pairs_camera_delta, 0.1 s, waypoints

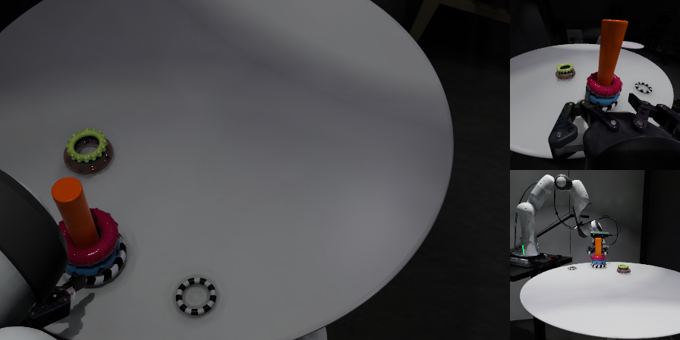R -274 130 986, 62 -34 70, 75 52 -42, 88. Camera 938, -1 -58 -81

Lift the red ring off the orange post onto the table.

position x=-4 y=-4 z=+1 rotation rx=+0.4 ry=-1.5 rz=+0.1
